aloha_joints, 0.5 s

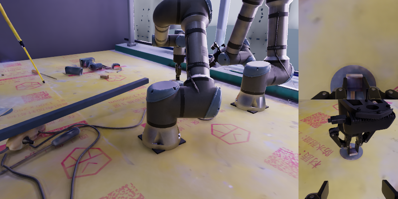R joints -103 -102 -149 18 129 -40, 416 -343 103, 59 52 -62, 66 -75 0, 87. L joints -125 -134 -73 -64 90 89, 534 -245 26, -1 0 -100, -83 56 1, 28. Camera -581 729 477, 77 -51 -39, -55 -84 0
[-2.181, -2.334, -1.266, -1.118, 1.571, 1.548, 0.32, -1.790, -1.778, -2.607, 0.315, 2.259, -0.705, 1.00]

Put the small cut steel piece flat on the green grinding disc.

[-2.181, -2.341, -1.271, -1.102, 1.570, 1.548, 0.54, -1.790, -1.778, -2.607, 0.315, 2.259, -0.705, 1.00]
